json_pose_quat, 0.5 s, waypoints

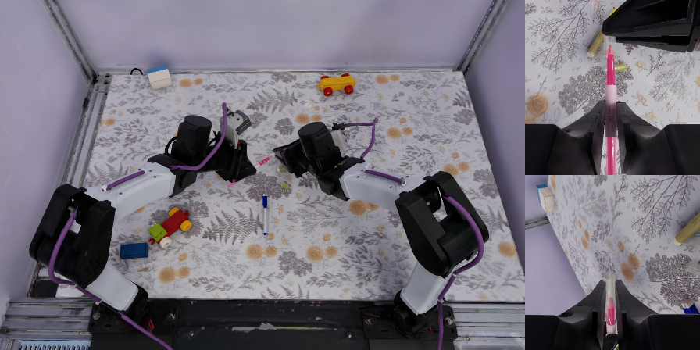R 384 -21 114, 73 36 -58, -45 -39 -80, 10. L 335 51 121, 43 -74 -51, -72 -62 29, 10. Camera -180 -15 978, 50 4 -87, 2 -100 -3
{"right": {"position": [0.384, -0.021, 0.114], "rotation": [0.370, -0.790, 0.410, -0.268], "gripper": 0.010}, "left": {"position": [0.335, 0.051, 0.121], "rotation": [0.316, 0.817, -0.296, 0.380], "gripper": 0.010}}

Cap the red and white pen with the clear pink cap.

{"right": {"position": [0.345, 0.019, 0.115], "rotation": [0.394, -0.806, 0.382, -0.221], "gripper": 0.000}, "left": {"position": [0.350, 0.041, 0.147], "rotation": [0.324, 0.784, -0.304, 0.434], "gripper": 0.000}}
